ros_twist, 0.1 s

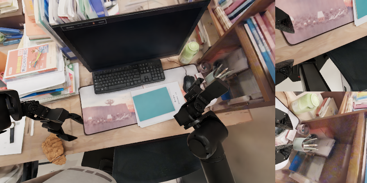R 491 -408 214, 69 -49 -53, -58 -82 0, 35. L 172 153 107, -27 -49 -83, -96 3 29, 64. Camera 250 -125 780, 25 4 -97, 18 -98 1

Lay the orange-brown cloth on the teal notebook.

right_twist: {linear: {x: 0.000, y: 0.000, z: 0.000}, angular: {x: 0.00, y: 0.00, z: 0.00}}
right_gripper: {position: 0.036}
left_twist: {linear: {x: -0.160, y: 0.160, z: 0.006}, angular: {x: 0.18, y: -0.55, z: -1.07}}
left_gripper: {position: 0.070}
